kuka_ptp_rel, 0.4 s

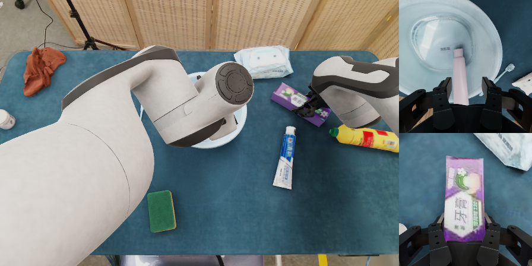R joints -33 40 20 -110 25 151 -140, 639 -360 26, 22 35 -91, 82 -57 -2, 50. L joints -44 16 15 -123 31 144 53, 549 -4 160, 32 24 -92, -48 87 6, 46. Camera 215 -31 826, 37 1 -93, 2 -100 0

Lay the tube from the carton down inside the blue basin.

R: PTP_REL {A1 -0.09, A2 0.08, A3 0.04, A4 0.06, A5 0.60, A6 0.01, A7 -0.60}
R: GRIP(71.8)
L: PTP_REL {A1 -0.88, A2 2.98, A3 0.28, A4 1.43, A5 -0.39, A6 1.11, A7 -1.25}
L: GRIP(45.9)
